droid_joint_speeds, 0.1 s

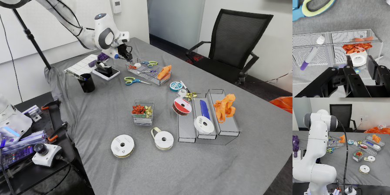R joints -4 40 12 -108 -25 169 20, 714 123 99, 39 8 -92, -11 99 4, 30. Camera 301 -730 599, 38 63 -68, 81 -58 -8

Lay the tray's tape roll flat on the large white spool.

[0.08, 0.14, -0.11, 0.15, -0.08, 0.15, -0.03, 0.66]
